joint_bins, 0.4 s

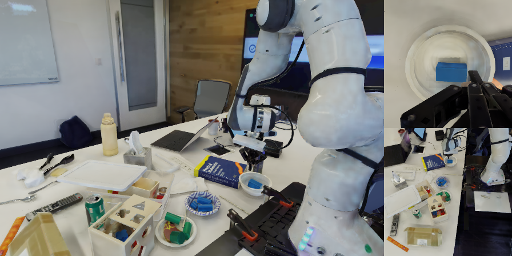R joints -21 30 -11 -139 24 169 27, 388 -276 127, 2 0 -100, 99 17 2, 0. Camera -100 555 651, 69 -64 -34, -67 -74 3

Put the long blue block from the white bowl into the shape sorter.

120 133 133 130 130 132 123 118
